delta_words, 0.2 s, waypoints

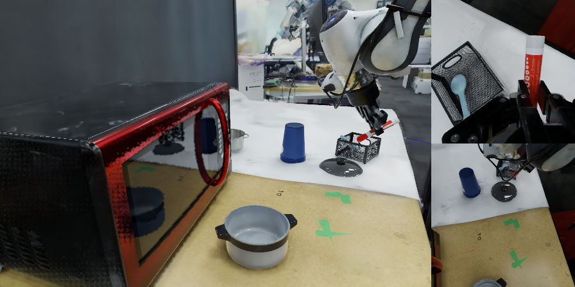R 450 262 776, 51 84 16, 8 14 -99, 17. Camera 394, -2 35 94, 100 4 0

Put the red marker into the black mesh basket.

R right 6 up 1 away 43 ccw 13 tipright 8 close 16
